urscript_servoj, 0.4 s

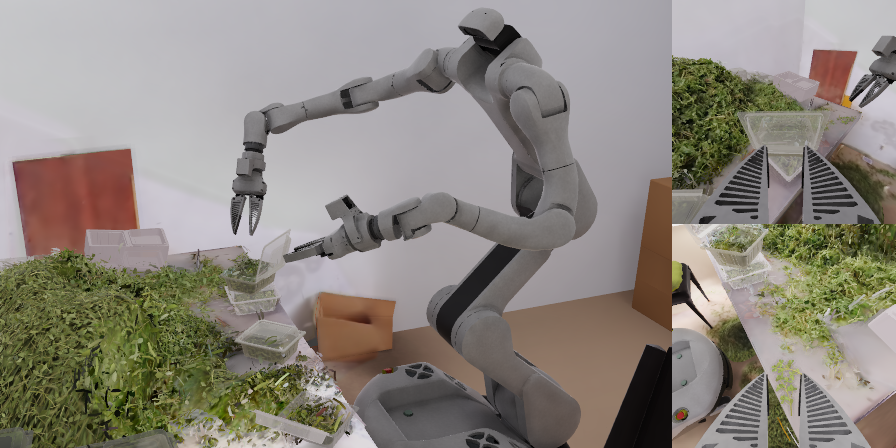R joints -14 -65 -43 -63 21 -9 68, 555 -405 91, 28 47 -84, 87 -50 1, 41. L joints 61 20 6 -126 -4 42 -38, 527 27 176, 62 -66 -43, -73 -68 1, 45. Camera 1027 1683 884, -32 -88 -34, -94 35 0
servoj([-0.2425, -1.1339, -0.7484, -1.0937, 0.3671, -0.1613, 1.1827]) # right
rq_move(167) # right
servoj([1.0674, 0.3561, 0.0982, -2.1961, -0.0629, 0.7379, -0.6692]) # left
rq_move(160) # left

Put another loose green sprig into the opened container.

servoj([-0.1725, -1.0430, -0.7985, -0.9220, 0.2891, -0.0649, 1.2136]) # right
rq_move(166) # right
rq_move(159) # left
